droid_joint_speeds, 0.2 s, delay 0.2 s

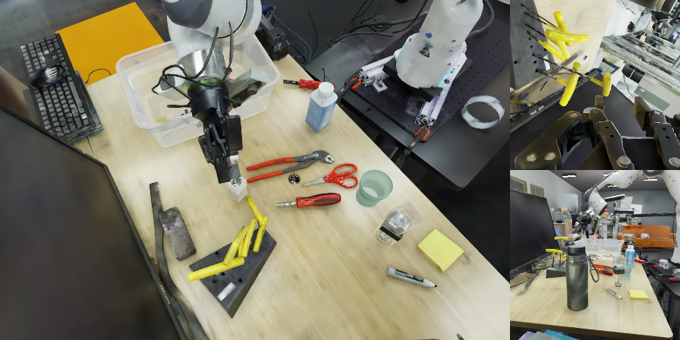R joints -11 29 -11 -104 82 106 -67, 688 -24 265, 40 83 -40, -22 51 83, 40. Camera 824 214 786, -30 -36 -88, -75 66 -2

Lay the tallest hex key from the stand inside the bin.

[0.08, 0.27, 0.05, 0.29, 0.01, -0.03, -0.04, 0.54]
